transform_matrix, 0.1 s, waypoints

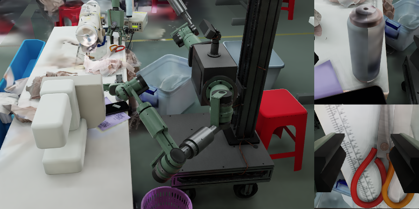R 459 -389 73, 6 18 -98, 94 -35 -1, 40. L 443 182 111, 6 -91 -42, -100 -6 0, 75. Camera 406 1498 892, -9 -82 -56, -99 11 0
right matrix: 0.345 0.937 0.061 0.459 0.919 -0.350 0.180 -0.389 0.190 -0.006 -0.982 0.073; gripper: 0.040
left matrix: 0.028 -0.998 0.055 0.443 -0.415 -0.062 -0.908 0.182 0.909 0.002 -0.416 0.111; gripper: 0.075

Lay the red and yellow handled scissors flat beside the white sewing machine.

right matrix: 0.348 0.936 0.059 0.459 0.918 -0.353 0.182 -0.389 0.191 -0.009 -0.982 0.072; gripper: 0.042
left matrix: 0.029 -0.998 0.055 0.442 -0.417 -0.062 -0.907 0.185 0.908 0.004 -0.418 0.118
